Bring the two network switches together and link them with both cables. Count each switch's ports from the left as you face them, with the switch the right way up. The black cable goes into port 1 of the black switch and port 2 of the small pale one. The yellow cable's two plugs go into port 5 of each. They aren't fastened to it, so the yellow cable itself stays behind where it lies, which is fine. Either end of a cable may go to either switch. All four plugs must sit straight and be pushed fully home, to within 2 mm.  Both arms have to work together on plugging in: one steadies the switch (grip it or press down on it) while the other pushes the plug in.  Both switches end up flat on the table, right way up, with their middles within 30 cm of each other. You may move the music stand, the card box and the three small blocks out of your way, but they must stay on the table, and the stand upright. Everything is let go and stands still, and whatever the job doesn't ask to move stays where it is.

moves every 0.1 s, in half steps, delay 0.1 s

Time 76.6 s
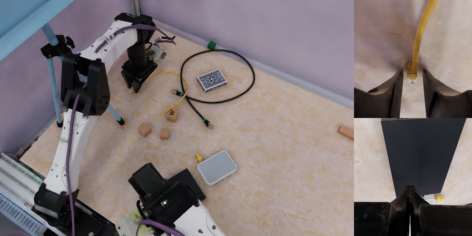C562 R503673275489599510449486585000 L467691379498600497579500438028

L505512504
L505512504
L505512504
L504512503
L503512505
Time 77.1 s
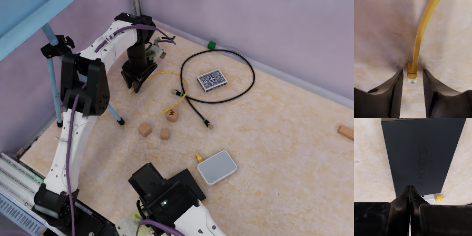C562 R503673275489599510448486585000 L467691379498600497579500439028

L502512503
L505512504
L505512504
L505510504
L504512503
L505510504
L505512504
L504508503501500497472
L503502505501500497472
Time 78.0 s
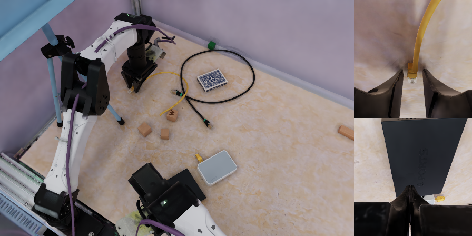C562 R503673275489599509448486585000 L468691378499600496580499440019

L501502506502502499482
L498502505503502501489
L498486505503502501489
L498472505504502500489
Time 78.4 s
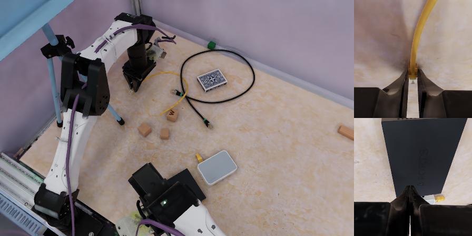C562 R503673275489599509448486585000 L468691379499600497580499440012

L498456505
L497440502506502499490
R502512499 L496428500506502499490
R503526498 L491424489
